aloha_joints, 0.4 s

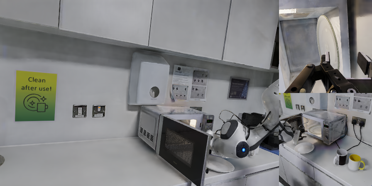R joints -39 1 63 -143 -128 135 64, 581 146 96, 93 -19 -32, -30 13 -94, 53. Camera -121 975 474, 86 -50 -10, -49 -87 11
[-0.687, 0.016, 1.093, -2.496, -2.242, 2.364, 1.113, 0.61]

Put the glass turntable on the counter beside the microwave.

[-0.680, 0.182, 1.079, -2.449, -2.424, 2.257, 1.077, 0.56]
